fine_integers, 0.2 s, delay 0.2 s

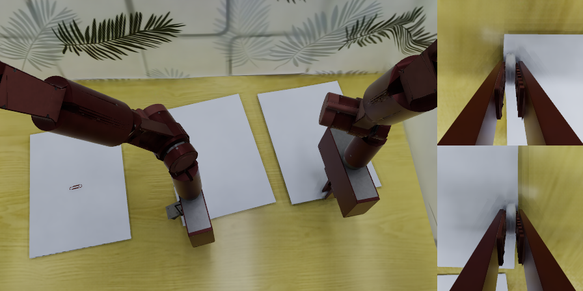R 387 -272 23, 0 4 -100, -99 -17 0, 8. L 342 18 20, 0 -4 -100, 97 22 0, 8. Camera 62 -17 893, 46 -2 -89, -4 -100 0
38680,-27171,2302,-23804,20028,470,845,34165,1777,2006,19398,24348,-433,846

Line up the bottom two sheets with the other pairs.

38898,-28576,2121,-23801,20067,533,0,33806,2414,1889,19757,24068,-436,0
